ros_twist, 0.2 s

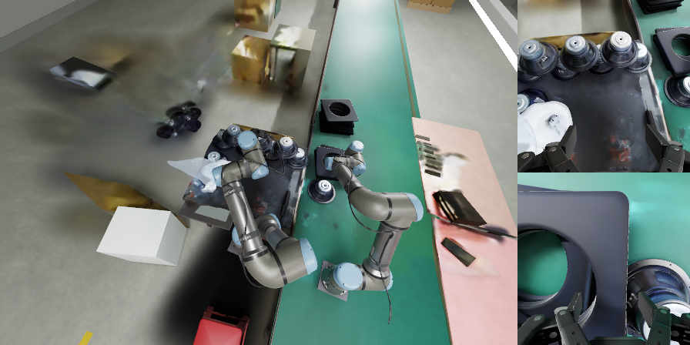R 679 -151 97, 1 5 -100, -98 -21 -2, 75. L 375 337 438, 49 1 -87, -1 -100 -2, 87. Camera -263 91 1304, 51 19 -84, 37 -93 1

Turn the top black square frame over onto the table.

right_twist: {linear: {x: -0.005, y: 0.002, z: -0.060}, angular: {x: 0.00, y: 0.00, z: 0.00}}
right_gripper: {position: 0.076}
left_twist: {linear: {x: 0.000, y: 0.000, z: 0.000}, angular: {x: 0.00, y: 0.00, z: 0.00}}
left_gripper: {position: 0.087}
